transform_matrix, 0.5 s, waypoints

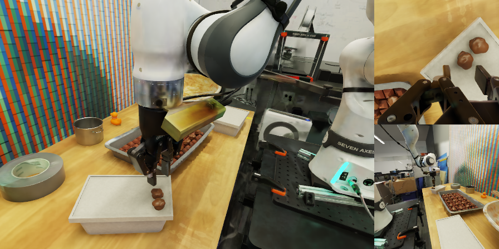R 401 362 111, -4 -1 -100, 21 98 -2, 34. Camera 213 680 414, 35 -83 -43, -90 -43 9
matrix: -0.976 0.212 -0.038 0.401 0.213 0.977 -0.011 0.362 0.035 -0.019 -0.999 0.111; gripper: 0.034

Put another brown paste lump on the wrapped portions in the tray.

matrix: -0.977 0.214 -0.008 0.402 0.214 0.977 -0.001 0.373 0.008 -0.003 -1.000 0.102
